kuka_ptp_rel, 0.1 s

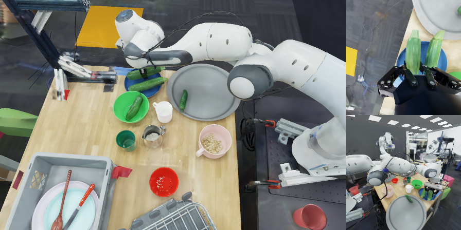R joints -27 85 15 -27 -21 106 -41, 709 -323 36, -10 -4 -99, -36 93 0, 45. Camera 480 323 909, 6 -45 -89, -99 -14 0

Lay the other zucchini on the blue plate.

PTP_REL {A1 -0.51, A2 -0.68, A3 0.31, A4 -1.80, A5 0.05, A6 1.07, A7 0.01}
GRIP(4.7)
